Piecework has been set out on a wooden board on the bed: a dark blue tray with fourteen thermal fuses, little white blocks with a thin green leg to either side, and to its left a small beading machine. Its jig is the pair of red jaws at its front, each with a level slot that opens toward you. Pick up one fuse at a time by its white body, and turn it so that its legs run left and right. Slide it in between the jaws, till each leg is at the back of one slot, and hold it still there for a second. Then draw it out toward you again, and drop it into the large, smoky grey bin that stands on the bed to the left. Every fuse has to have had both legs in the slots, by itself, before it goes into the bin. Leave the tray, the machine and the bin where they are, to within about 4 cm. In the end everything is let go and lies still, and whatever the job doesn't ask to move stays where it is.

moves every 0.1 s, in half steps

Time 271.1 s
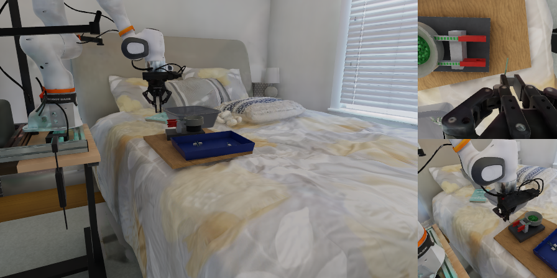C515 R441548565502600502403502477016e364398544

R535490583500498500490
R543498586
R546506589
R548510593502498504490
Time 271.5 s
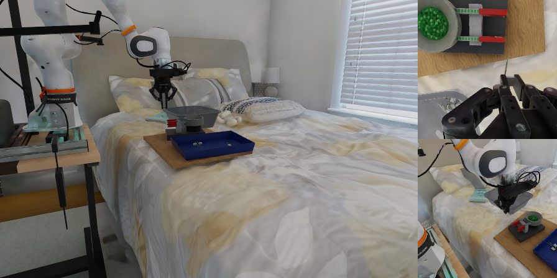C515 R447546576503600501403503475016e368399545

R550510594
R550510594
R552510593
R552510593502500504490
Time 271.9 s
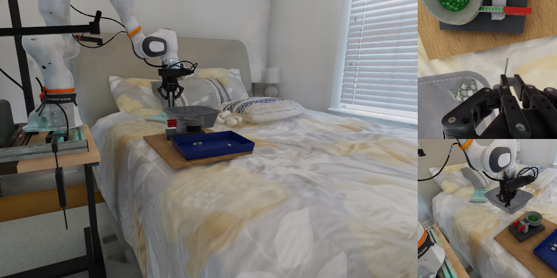C515 R453546590502600500403502474016e376403546

R553512588
R553514590502498504490
R553516590
R553518590502498504490
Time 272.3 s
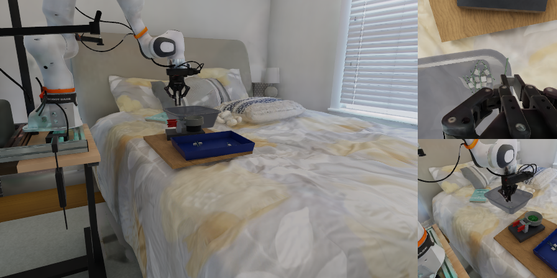C515 R460546603502600500404502473016e384407549

R554522587
R554526587500498504490
R553528584499498503514
R552530582501498502513
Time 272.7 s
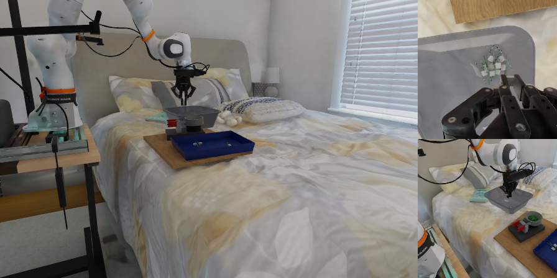C515 R466547615501600499404501472020e391413553

R545522546501500502513
R537512510
R536500468501500502500
R537490442
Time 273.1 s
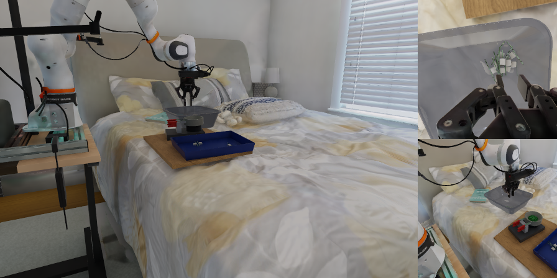C515 R471549616500600499404500473029e396416554

R540488423503496501500
R540488412503494501500
R536488409504494500500
R533488411505494502500
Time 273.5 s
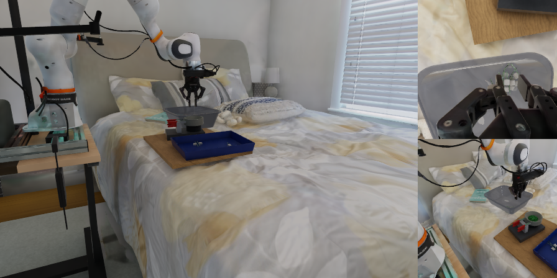C515 R478548604501600498404501472029e396416550

R529490413505494502500
R526492416505494502500
R526494416505494502500
R527494418505494502500
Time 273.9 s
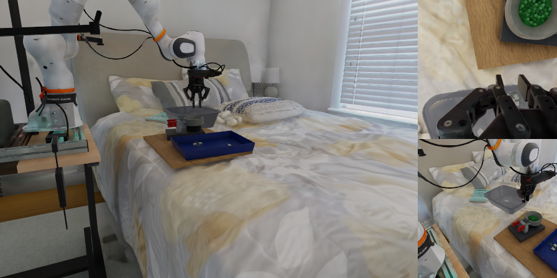C515 R484548590501600497405501470029e397416545

R528494420508494503500
R530494421508494503500
R532496420508494503500
R531498423507496501500
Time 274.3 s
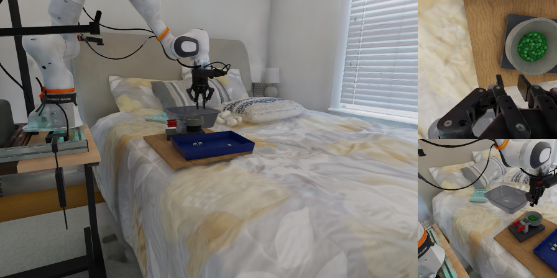C515 R490547576502600497405501468029e397416540

R531500423508496503500
R534502424508496503500
R535506425510494502500
R539510426510494502500
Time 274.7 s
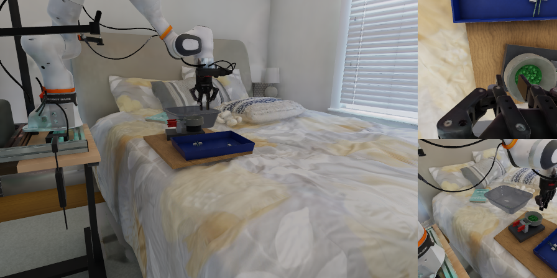C515 R495546562502600497406501467029e397417536

R539514426510494502500
R540516427510496502500
R540520427510496502500
R540524427512496501500
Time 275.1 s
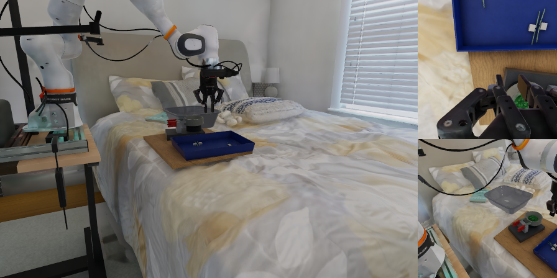C515 R500547549502600497406501466029e399419532

R541528429512494501500
R540536427512494501500
R540540427510494502500
R539544430510496502500
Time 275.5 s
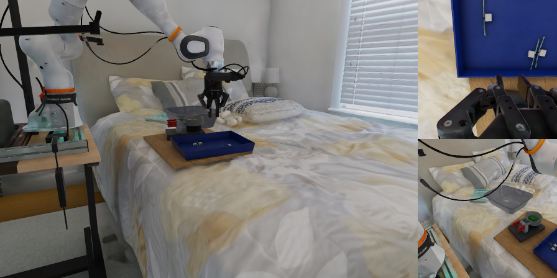C515 R505550536502600497407501464029e402423527

R542546431512496501500
R543548430512496501500
R543548430512494501500
R544550437511494500500
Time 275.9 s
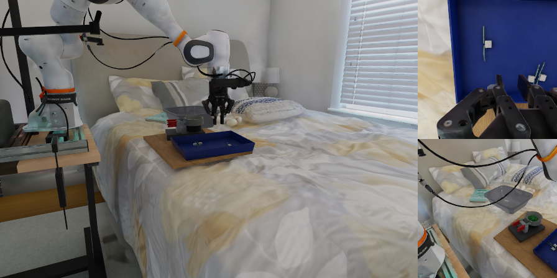C515 R510555524501600498407500463029e406430522

R543548448511496500500
R538544461511496500500
R529534481509496500500
R528532494509498500500
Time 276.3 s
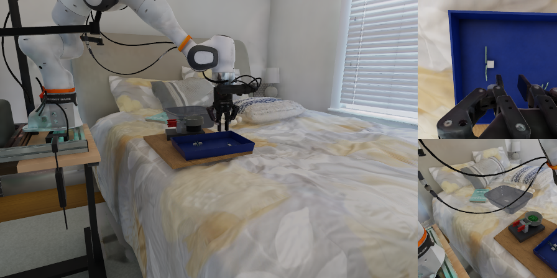C515 R514560517501600498408500462029e409436520

R526530504509498500500
R527530506508498499500
R524530509508496499500
R522530510508496499500
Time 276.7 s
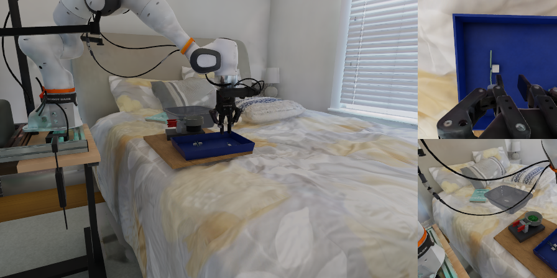C515 R516563517501600499408501462029e411439519

R521528508506496499500
R517522508506498499500
R513518505506498499500
R509514505506498499500
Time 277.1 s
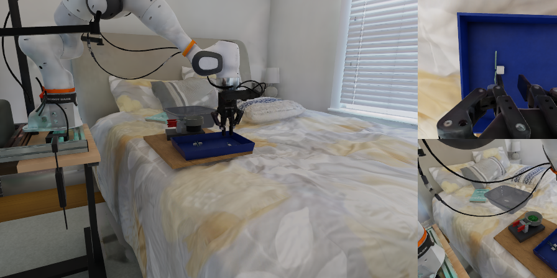C515 R518564518501600500408501462029e412441519

R505512502504498500500
R508514503504498500500
R511518504504498500500
R511520504
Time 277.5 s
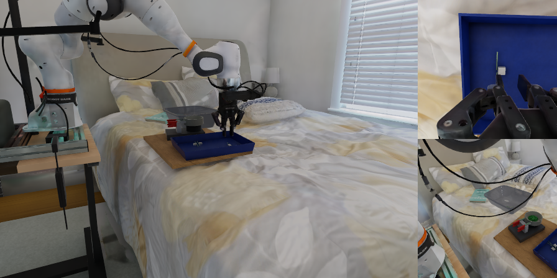C515 R519565518501600500408501461029e413442519

R509518505
R506516504
R505510502
R503508503
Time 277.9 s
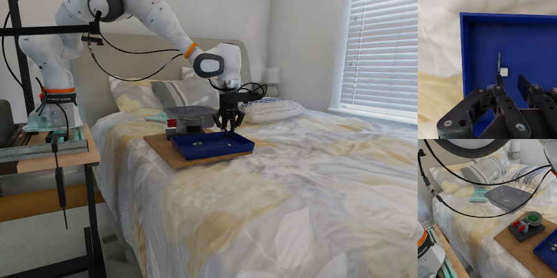C515 R519566518501600500408501461029e414444519

R503506501
R503508501
R502506504
R502506504
